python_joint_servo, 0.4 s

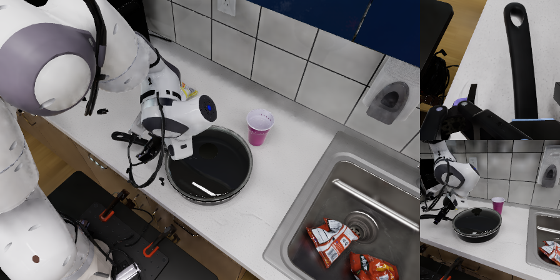R joints -10 13 9 -147 50 131 25, 364 108 71, -20 61 -76, 95 31 0, 87. Camera 38 -383 887, 47 33 -82, 58 -82 0
arm.servo_j([-0.183, 0.218, 0.152, -2.568, 0.873, 2.287, 0.437])
arm.gripper.move(0.087)

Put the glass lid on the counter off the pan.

arm.servo_j([-0.182, 0.221, 0.155, -2.568, 0.880, 2.302, 0.432])
